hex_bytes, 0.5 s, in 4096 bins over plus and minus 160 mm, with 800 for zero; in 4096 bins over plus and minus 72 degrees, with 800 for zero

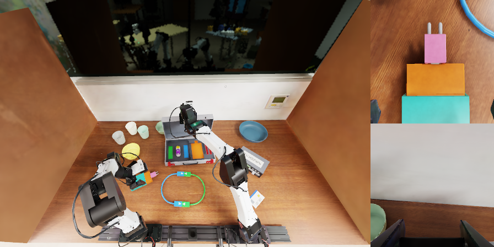R 1 621 657, -6 42 91, 100 0 7, 44. L -268 807 336, 50 84 22, 40 0 -91, 92. Camera 878, -2 74 68, 100 2 0

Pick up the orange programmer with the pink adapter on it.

83280690A80080080094C80080080080080080005C
